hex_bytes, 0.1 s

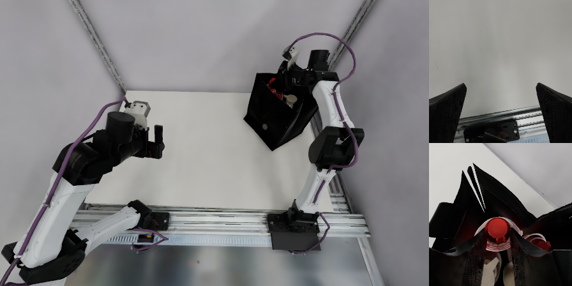R 259 576 653, -66 42 63, 70 2 72, 29. L -219 533 322, 14 63 76, 98 1 -19, 86. Camera 855, 0 86 52, 100 0 0

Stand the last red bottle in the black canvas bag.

7CB8098368017D67FCFFF800800800800800800000
